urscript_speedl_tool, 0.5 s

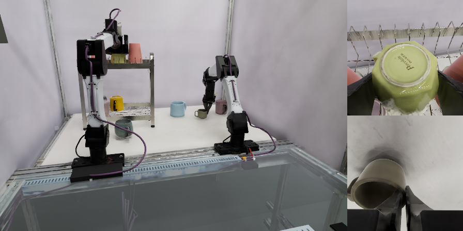R 219 422 1347, 0 99 16, 95 6 -31, 5. L -316 45 1291, -7 15 99, 100 1 6, 75. Camera 469, 0 31 95, 100 0 0

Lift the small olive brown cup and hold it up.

speedl(in_tool([-0.002, 0.001, -0.001, -0.01, -0.01, 0.00]), a=5) # right
rq_move(255) # right
speedl(in_tool([-0.001, 0.001, -0.001, 0.00, 0.00, 0.00]), a=5) # left
rq_move(157) # left
